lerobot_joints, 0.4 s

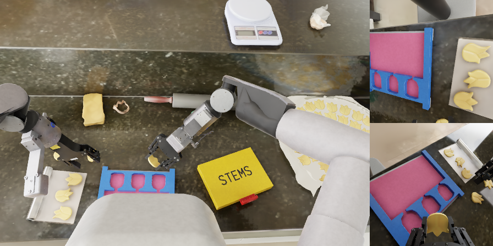R joints 99 34 -118 -80 50 -28 61, 384 2 88, -32 67 -67, 69 65 32, 34. L joints -119 58 133 -98 13 -54 -34, 391 191 72, 0 -43 -91, -1 91 -43, 56. Camera -7 11 846, 56 -11 -82, -6 -99 9
{"right_j1.pos": 99.2, "right_j2.pos": 34.4, "right_j3.pos": -117.8, "right_j4.pos": -80.3, "right_j5.pos": 50.4, "right_j6.pos": -28.0, "right_j7.pos": 60.7, "right_grip.pos": 48, "left_j1.pos": -119.2, "left_j2.pos": 57.7, "left_j3.pos": 132.7, "left_j4.pos": -97.9, "left_j5.pos": 12.9, "left_j6.pos": -53.7, "left_j7.pos": -33.5, "left_grip.pos": 79}

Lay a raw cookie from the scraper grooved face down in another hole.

{"right_j1.pos": 104.7, "right_j2.pos": 29.2, "right_j3.pos": -119.4, "right_j4.pos": -84.0, "right_j5.pos": 39.8, "right_j6.pos": -25.8, "right_j7.pos": 61.4, "right_grip.pos": 45, "left_j1.pos": -122.1, "left_j2.pos": 51.8, "left_j3.pos": 134.9, "left_j4.pos": -101.9, "left_j5.pos": 7.1, "left_j6.pos": -46.4, "left_j7.pos": -51.4, "left_grip.pos": 80}
